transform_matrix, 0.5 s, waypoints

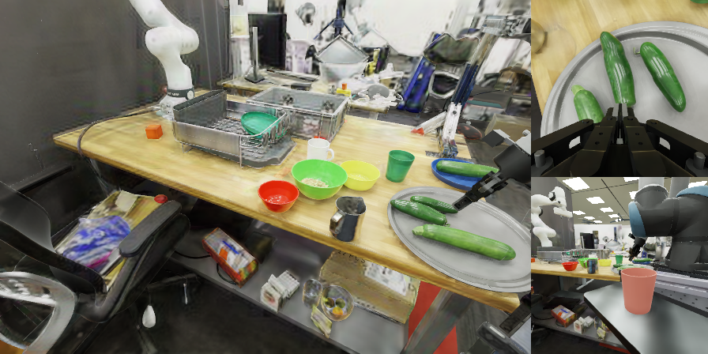R 387 -115 84, 32 29 -90, 20 -95 -23, 1. Camera 181 519 454, 74 -39 -54, -46 -89 2
matrix: 0.924 0.205 0.322 0.387 0.110 -0.951 0.289 -0.115 0.365 -0.232 -0.902 0.084; gripper: 0.001

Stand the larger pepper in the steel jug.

matrix: 0.760 0.432 0.485 0.412 0.276 -0.891 0.360 -0.104 0.588 -0.140 -0.797 0.080; gripper: 0.049
